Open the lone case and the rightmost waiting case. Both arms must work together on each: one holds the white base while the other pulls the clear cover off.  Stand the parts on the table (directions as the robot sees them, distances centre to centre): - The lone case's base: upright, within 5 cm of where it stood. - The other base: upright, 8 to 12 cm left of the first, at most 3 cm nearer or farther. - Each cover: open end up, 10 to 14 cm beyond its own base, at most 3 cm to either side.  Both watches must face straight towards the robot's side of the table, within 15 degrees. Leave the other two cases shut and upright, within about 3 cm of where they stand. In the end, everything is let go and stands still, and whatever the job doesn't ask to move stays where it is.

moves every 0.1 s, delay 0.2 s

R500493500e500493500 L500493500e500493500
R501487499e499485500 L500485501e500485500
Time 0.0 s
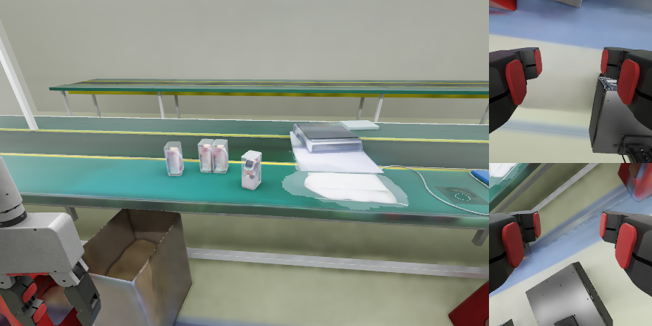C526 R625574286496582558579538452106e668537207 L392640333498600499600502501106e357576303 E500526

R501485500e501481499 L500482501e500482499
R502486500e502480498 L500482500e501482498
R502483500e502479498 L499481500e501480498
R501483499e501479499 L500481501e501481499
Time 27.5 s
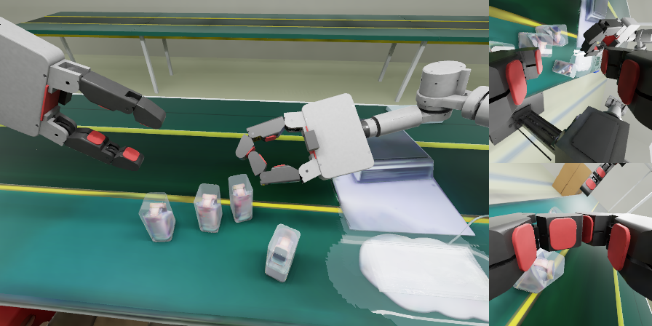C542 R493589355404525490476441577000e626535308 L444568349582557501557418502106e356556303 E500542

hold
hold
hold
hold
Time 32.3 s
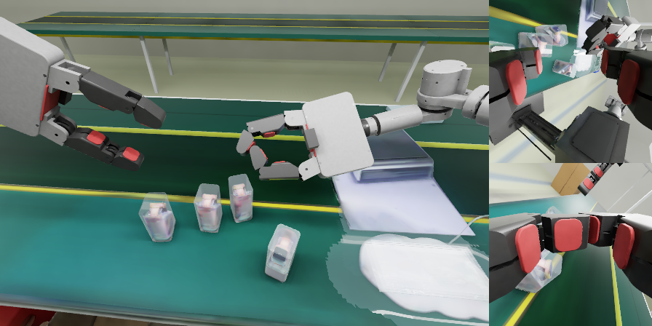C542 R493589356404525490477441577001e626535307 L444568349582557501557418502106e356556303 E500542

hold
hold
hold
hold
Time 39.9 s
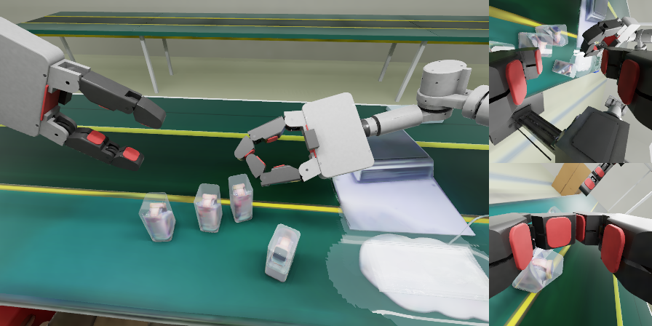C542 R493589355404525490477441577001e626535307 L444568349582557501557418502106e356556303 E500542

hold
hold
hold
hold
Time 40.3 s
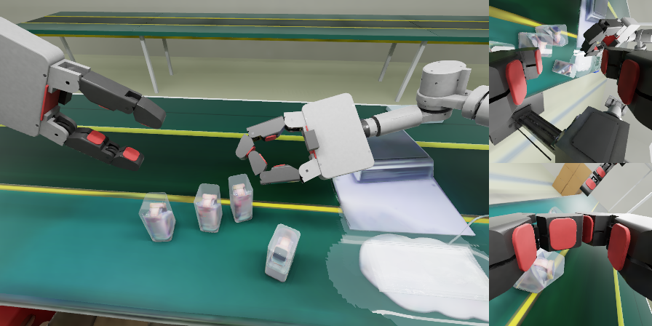C542 R493589355404525490477441577000e626535307 L444568349582557501557418502106e356556303 E500542

hold
hold
hold
hold
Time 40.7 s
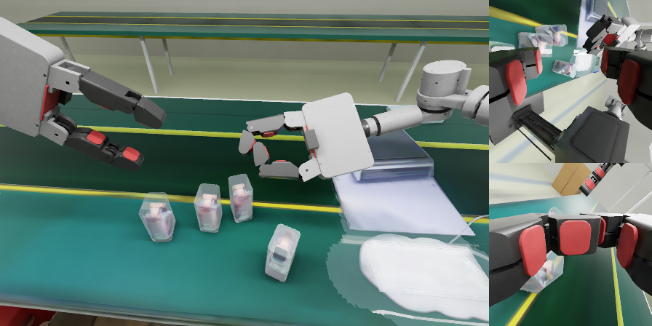C542 R493589355404525490477441577001e626535307 L444568349582557501557418502106e356556303 E500542

hold
hold
hold
hold
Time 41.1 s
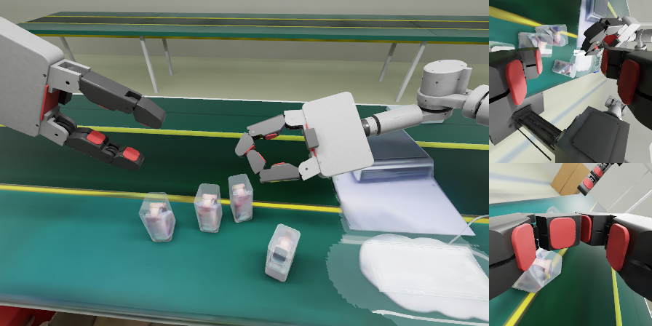C542 R493588356404525491477441577001e626535307 L444568349582557501557418502106e356556303 E500542

hold
hold
hold
hold
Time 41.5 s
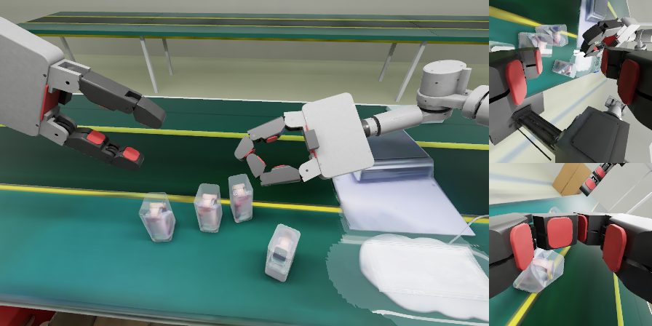C542 R493589355404525490476441577002e626535307 L444568349582557501557418502106e356556303 E500542

hold
hold
hold
hold
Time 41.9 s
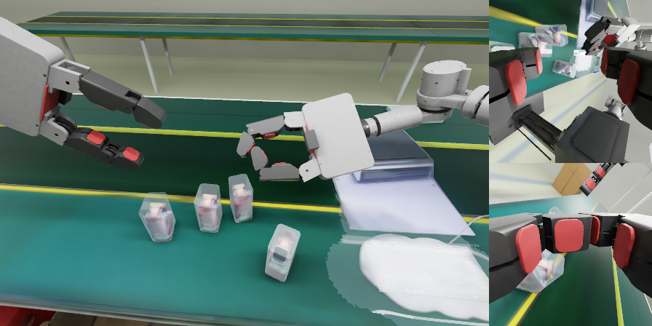C542 R493589355404525490477441577000e626535307 L444568349582557501557418502106e356556303 E500542

hold
hold
hold
hold
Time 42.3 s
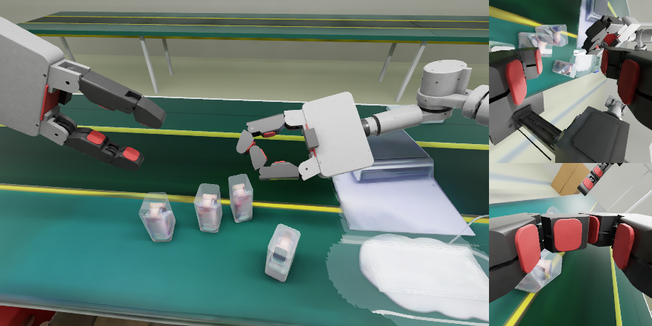C542 R493589356404525490477441577001e626535307 L444568349582557501557418502106e356556303 E500542

hold
hold
hold
hold
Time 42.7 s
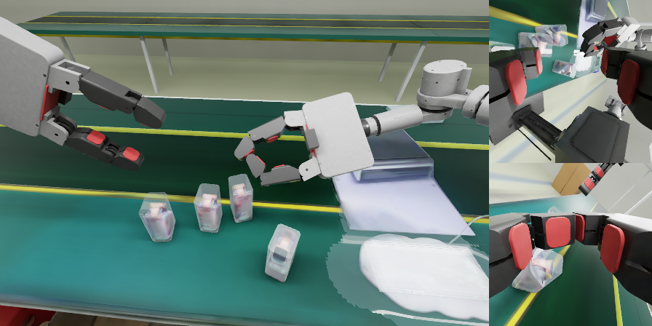C542 R493589355404525490477441577002e626535307 L444568349582557501557418502106e356556303 E500542

hold
hold
hold
hold
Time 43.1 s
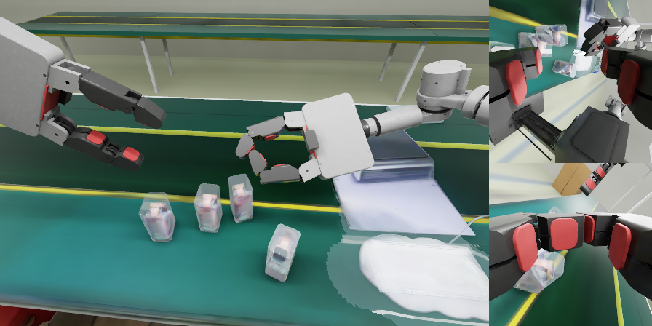C542 R493589355404525490476441577000e626535308 L444568349582557501557418502106e356556303 E500542

hold
hold
hold
hold
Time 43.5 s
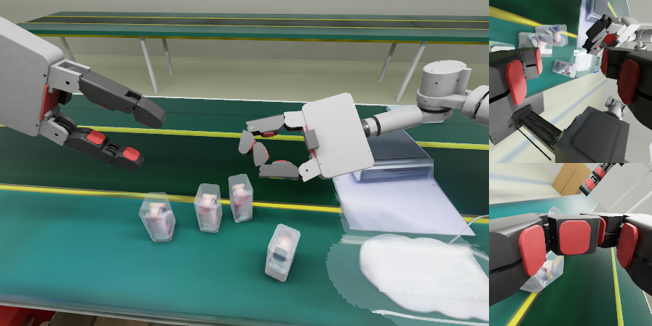C542 R493589355404525490477441577001e626535307 L444568349582557501557418502106e356556303 E500542

hold
hold
hold
hold
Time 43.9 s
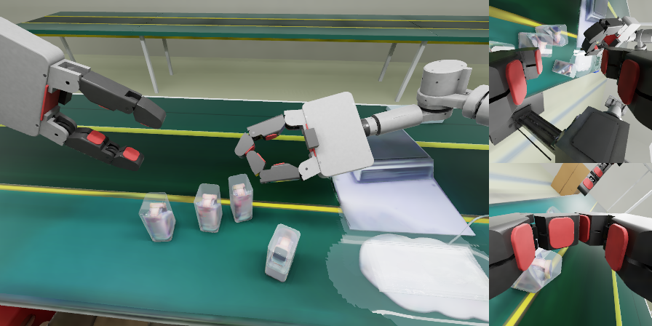C542 R493588356404525491477441577001e626535307 L444568349582557501557418502106e356556303 E500542

hold
hold
hold
hold
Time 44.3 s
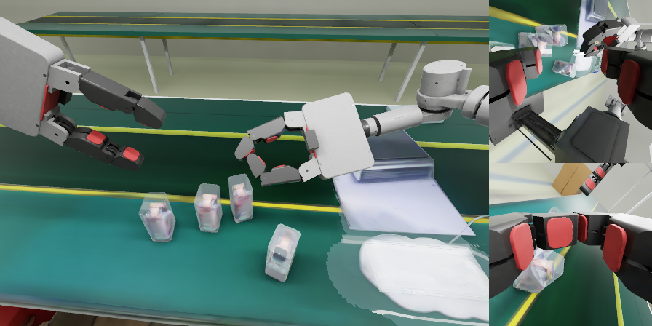C542 R493589355404525490476441577001e626535307 L444568349582557501557418502106e356556303 E500542

hold
hold
hold
hold
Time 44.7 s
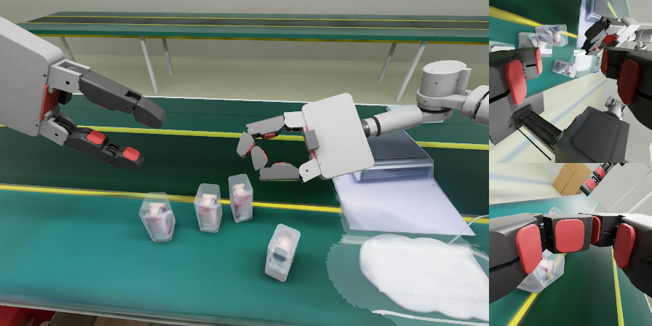C542 R493589355404525490477441577000e626535307 L444568349582557501557418502106e356556303 E500542

hold
hold
hold
hold
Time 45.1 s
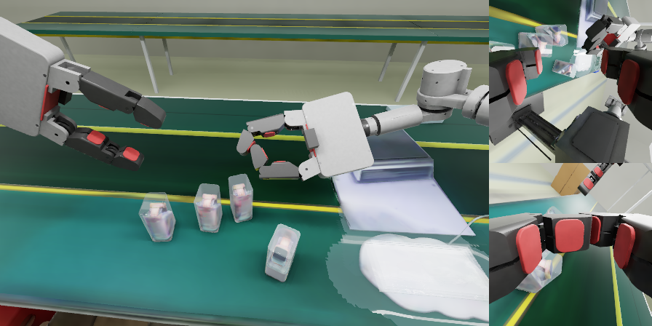C542 R493589355404525490477441577001e626535307 L444568349582557501557418502106e356556303 E500542

hold
hold
hold
hold
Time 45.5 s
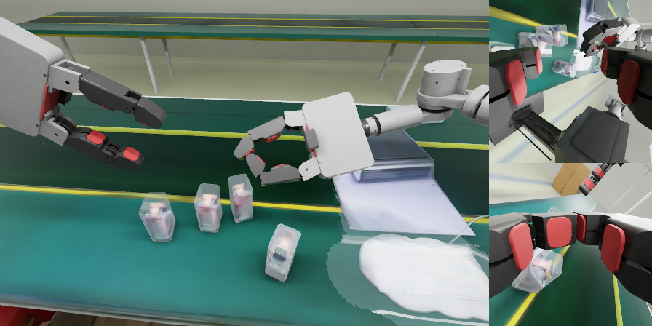C542 R493589355404525490477441577001e626535307 L444568349582557501557418502106e356556303 E500542

hold
hold
hold
hold
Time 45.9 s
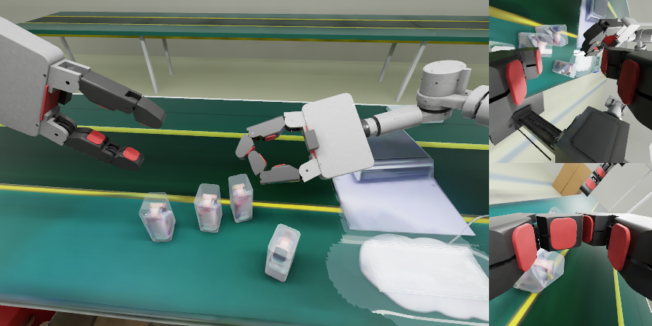C542 R493589355404525490477441577000e626535307 L444568349582557501557418502106e356556303 E500542

hold
hold
hold
hold
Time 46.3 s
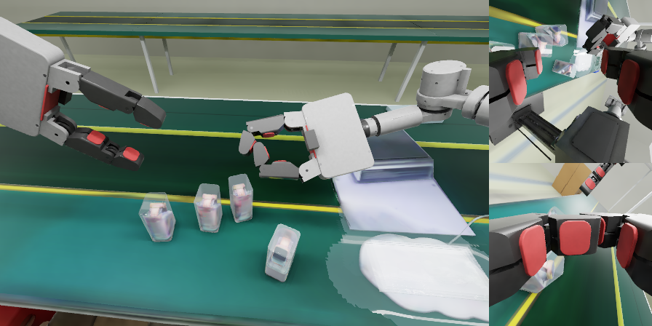C542 R493589355404525490477441577001e626535307 L444568349582557501557418502106e356556303 E500542

hold
hold
hold
hold
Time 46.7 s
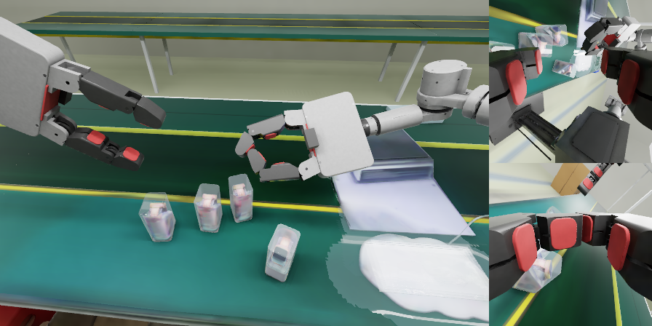C542 R493588356404525491477441577001e626535307 L444568349582557501557418502106e356556303 E500542

hold
hold
hold
hold
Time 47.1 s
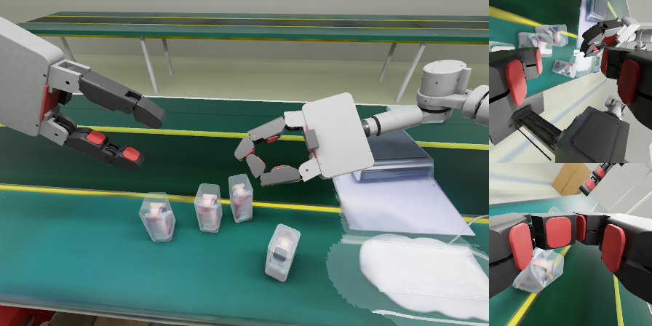C542 R493589355404525490477441577001e626535307 L444568349582557501557418502106e356556303 E500542

hold
R502500501498500498540
R504499502496501496540
R509504504491502489540
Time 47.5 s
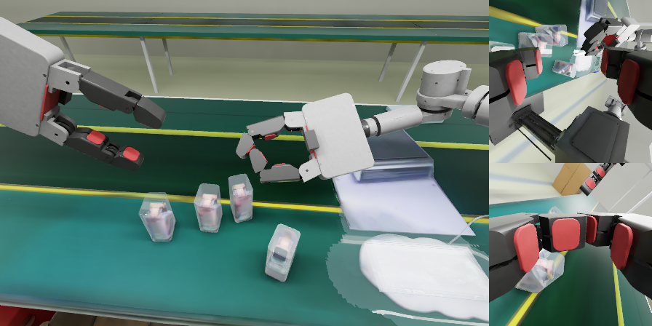C542 R494589355404525490477442578001e625534307 L444568349582557501557418502106e356556303 E500542

R514508506486503484540
R518515508483505480540
R521524508481507477538
R521531509482509477521
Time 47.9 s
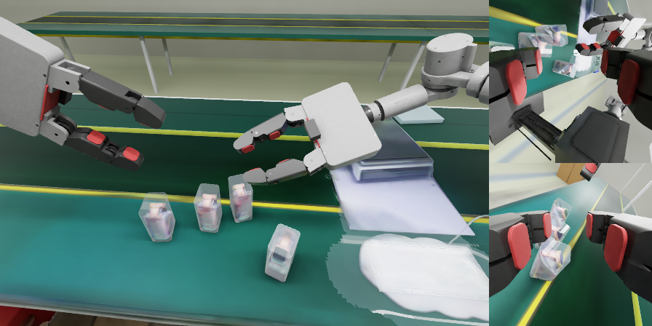C542 R498592358409540489472460587079e618528308 L444568349582557501557418502106e356556303 E500542

R520535507484510477506
R515533505488509482500
R511528504492507487500
R506519502496503493500
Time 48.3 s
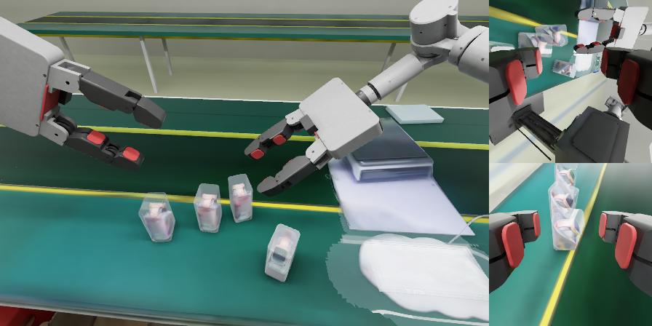C542 R506604362425564488477491597106e604525309 L444568349582557501557418502106e356556303 E500542

R503512500498501497500
R501506499
hold
hold
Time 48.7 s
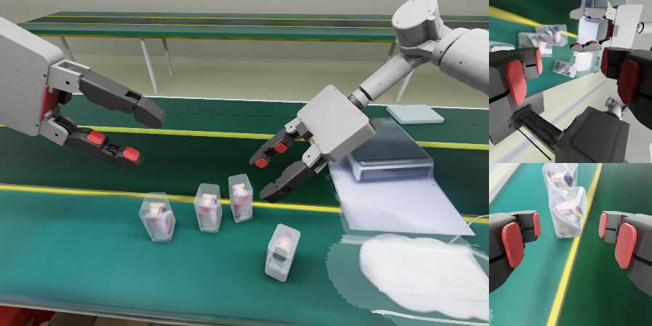C542 R509611363430571487481499598106e598527310 L444568349582557501557418502106e356556303 E500542

hold
hold
R495503499
R491506498
R483514496
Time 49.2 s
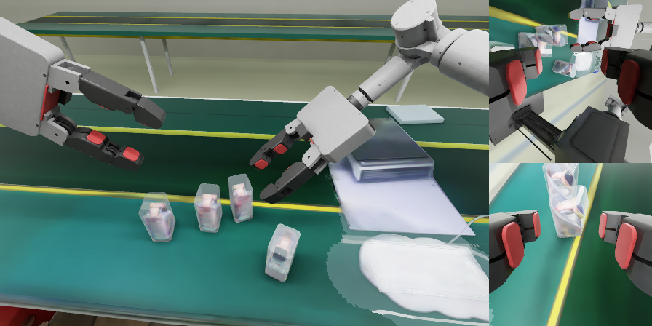C542 R509612363431571487481500598106e598527310 L444568349582557501557418502106e356556303 E500542

R475521494500500501500
R473524494
R474525495
R481519496500500500460
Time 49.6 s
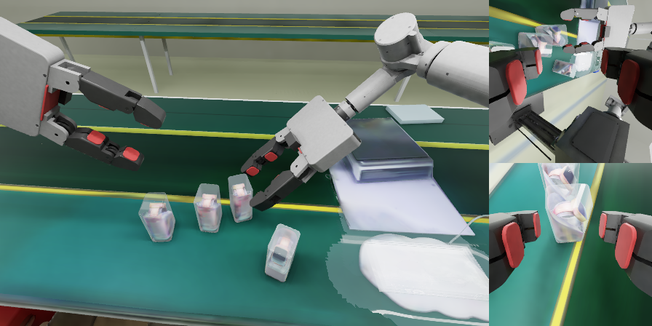C542 R501618361430571487481500598106e596528310 L444568349582557501557418502106e356556303 E500542

R488512497500500500460
R495505499500500500460
R499501500500500500460
R500500500500500500460
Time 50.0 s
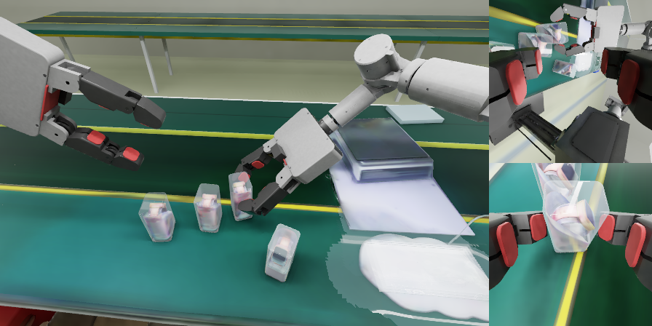C542 R494625360430570487481499598060e593530311 L444568349582557501557418502106e356556303 E500542

R500501500500500500460
R500500500500500500460
R500500500500500500460
R500500500500500500460
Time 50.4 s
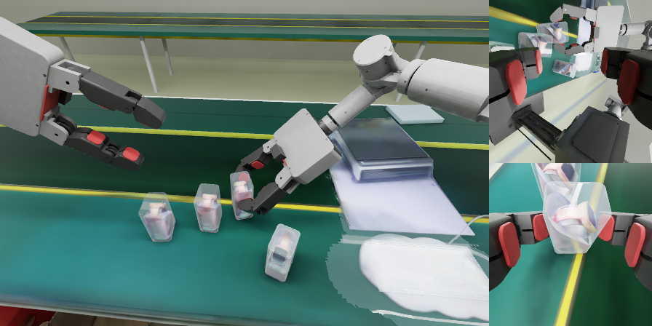C542 R494625360430570487481499598052e594529311 L444568349582557501557418502106e356556303 E500542

hold
R500497500
R500495500500501500490
R500494501501505500490
R499494501502508500490
R500495503502511501490
R499497505503514501490
R500499503503512500490
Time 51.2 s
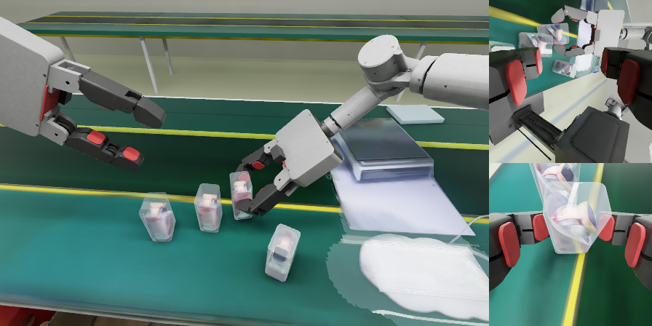C542 R493624359429570493489498599052e598522308 L444568349582557501557418502106e356556303 E500542

R500499503502510500490
R500502502501506500490
R500506502
R500507501
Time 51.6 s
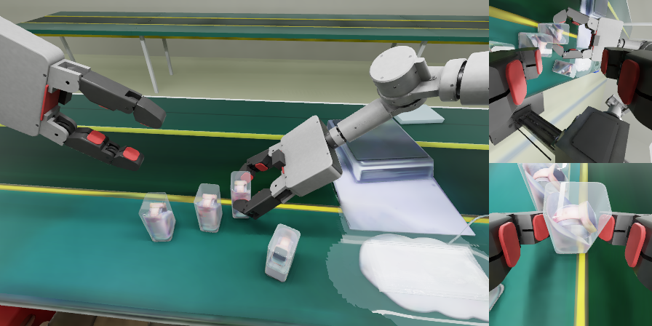C542 R493624359429570506504495600052e603511302 L444568349582557501557418502106e356556303 E500542

R500505501
R500502500500501500540
R500501500500501500540
R500501500500500500540
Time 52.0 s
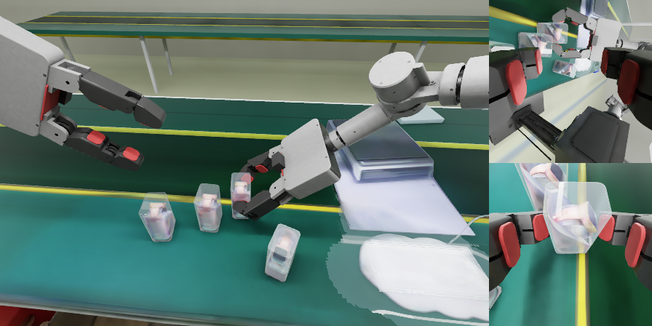C542 R493626359429570507506495600052e604511302 L444568349582557501557418502106e356556303 E500542

R500500500500500500522
R500499500500500500533
R500500500500500500508
hold
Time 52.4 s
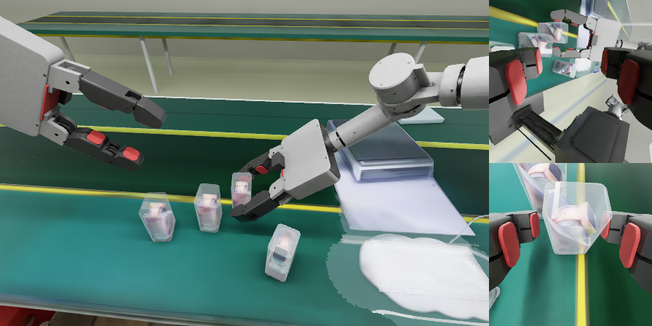C542 R493626360429570508506495600101e604511302 L444568349582557501557418502106e356556303 E500542

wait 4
R501500500501500504500
R501501500501499508500
R503502501500499514500
R505503501500499520500
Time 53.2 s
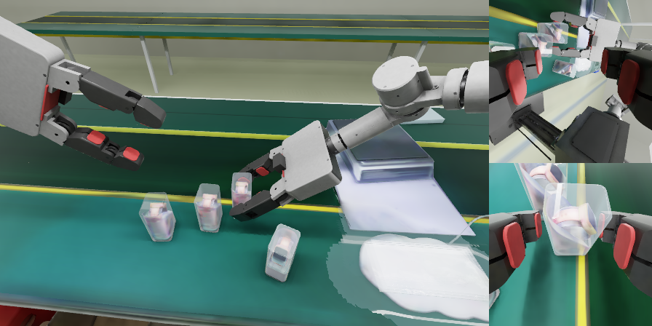C542 R493626359426567508506495600106e608515303 L444568349582557501557418502106e356556303 E500542

R507504501500499525500
R508506501499499527500
R508507502499499526500
R506506499499498525500
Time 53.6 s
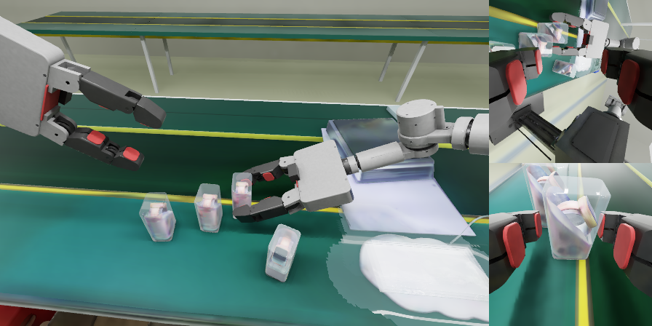C542 R495627360409542506505495600106e626539308 L444568349582557501557418502106e356556303 E500542

R504505498498498520500
R502504496498498515500
R500502496499498508460
R499500497500499503460
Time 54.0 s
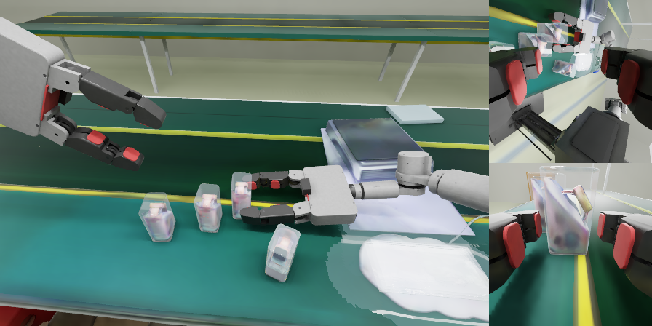C542 R498630361401512504504499600106e627571307 L444568349582557501557418502106e356556303 E500542

R499500499500500501460
R500500500500500501460
R500500500500500500460
R500500500500500500460
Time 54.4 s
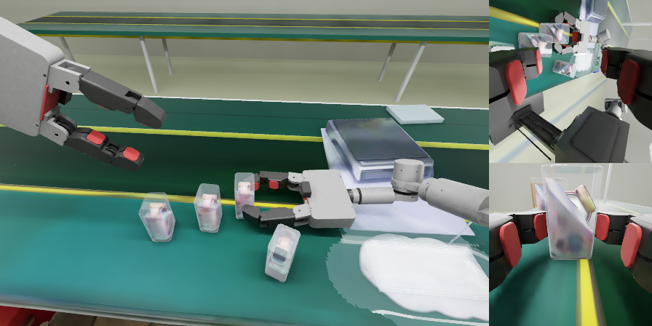C542 R498630360400506503503499600057e622578307 L444568349582557501557418502106e356556303 E500542

R500500500500500500460
R500500500500500500460
R501500500500500500460
R500500500500500500460
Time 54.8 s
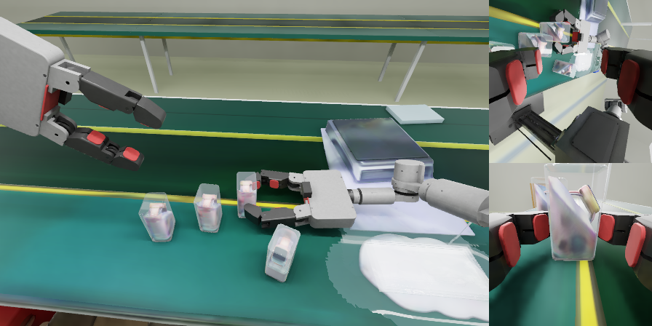C542 R498630360400506503503499600052e622578307 L444568349582557501557418502106e356556303 E500542

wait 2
R501496500
R502492500
R503483499
R505475501500499500490 L501500500
R506465502500497500490
R505459500500496500490 L501500501
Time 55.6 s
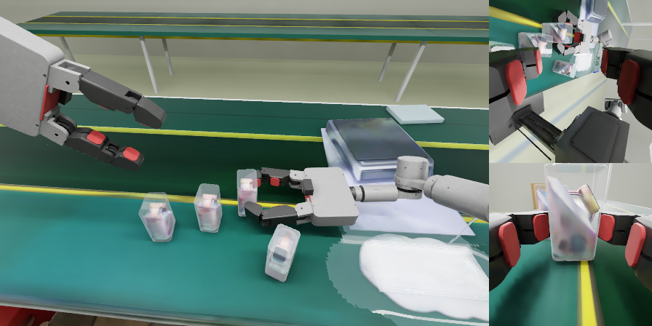C542 R498627360400506502502499600052e625575307 L444568349582557501557418502106e356556303 E500542

R503456499505495499490 L501499501500500501500
R501454499510494498490
R496456498520493495490 L502499500
R493456497530493492490 L502500500500500501500
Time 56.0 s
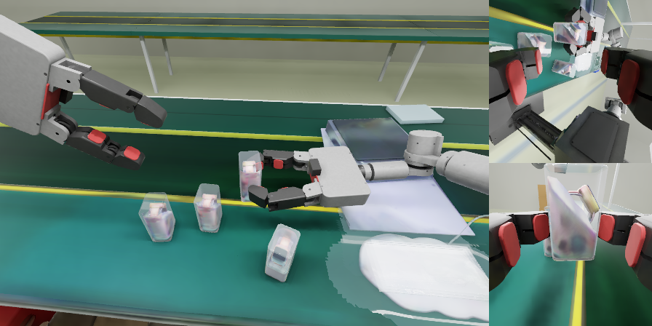C542 R500608360400507496496494600052e627562309 L445567349582557501557418502106e356555303 E500542

R491462496542490490490
R489469496550488489490 L501500501
R487480496553485488490 Le507496504
R486488495553483488490 L501499501500501501500e507496504
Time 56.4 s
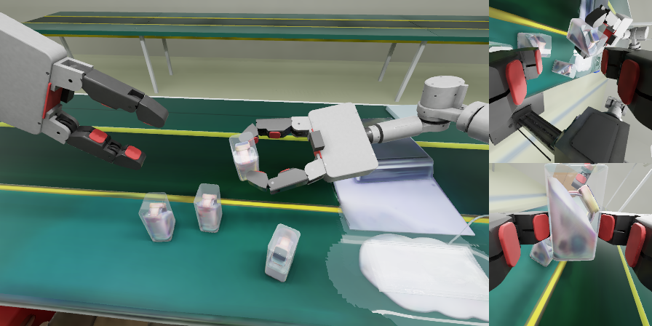C542 R497591358403522491480448583051e627542308 L446567349582557501557418502106e357555304 E500542

R485492495551479488490 L501498500
R485498495551476488490 L500501500
R484499494549473488490
R484500494547470487490
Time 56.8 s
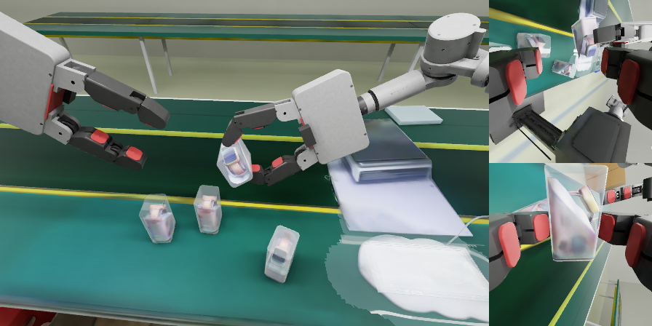C542 R495593359412546491453413516051e625531308 L450574352582558500558418501106e363561307 E500542

R485499495546467488490 L501500500
R486500494543465488490 L502500500
R488502494540464490490 L507502500
R490500495538463492490 L511503500
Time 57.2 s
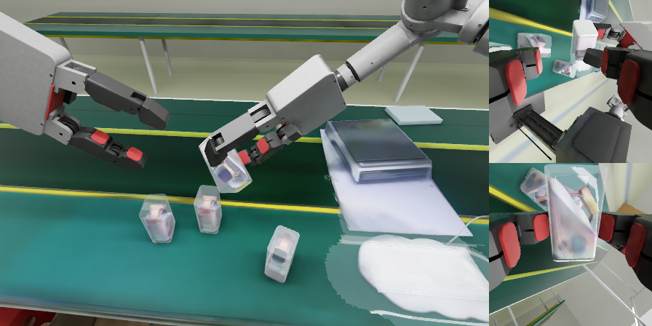C542 R489593357423563493450433446051e612522307 L450574352582558500558419501106e363561308 E500542

R494500496530468495490 L518506500
R497500499524473497490 L522507500
R498500499515482499490 L524507500
R500500500509490500490 L524507501
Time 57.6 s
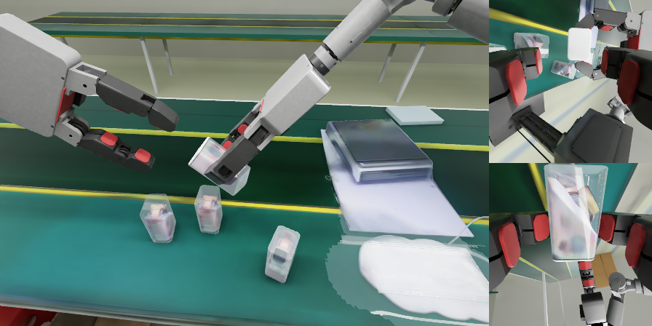C542 R485593355434575495486481403051e598518305 L454575352581558500558419501106e365563308 E500542

R500500500504496500490 L520506500
L515505500
L508502500
L504501500
